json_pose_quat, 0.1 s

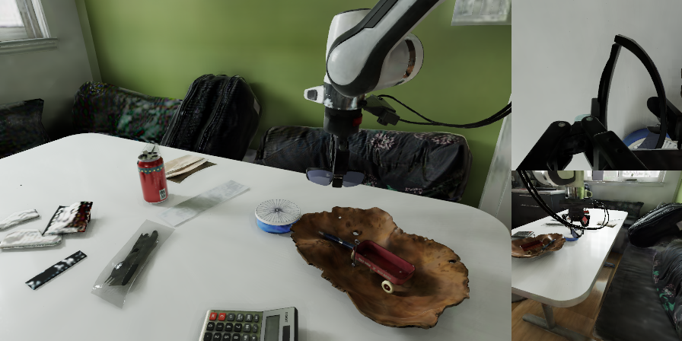R 660 -17 93, 2 0 -100, -68 73 -1, 59. Camera 238 556 439, 71 -57 -42, -63 -77 -3
{"arm": {"position": [0.660, -0.017, 0.093], "rotation": [0.009, -0.364, 0.931, -0.002], "gripper": 0.059}}

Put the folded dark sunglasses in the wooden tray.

{"arm": {"position": [0.617, 0.014, 0.106], "rotation": [-0.001, -0.338, 0.941, -0.002], "gripper": 0.019}}
